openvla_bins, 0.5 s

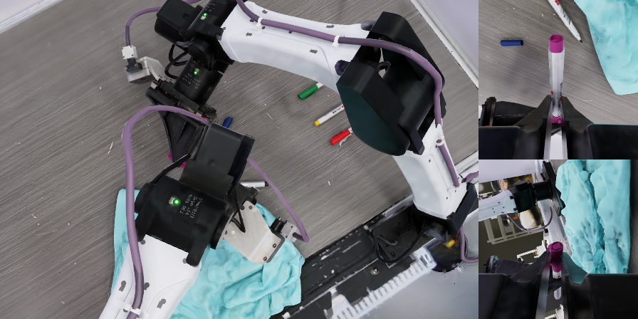R -96 -6 639, -54 82 19, 21 -9 97, 13. L -54 31 627, 11 0 99, -57 82 7, 10. Camera 759, 0 -19 -98

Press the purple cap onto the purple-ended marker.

128 126 128 129 129 129 0 132 130 128 127 130 131 73
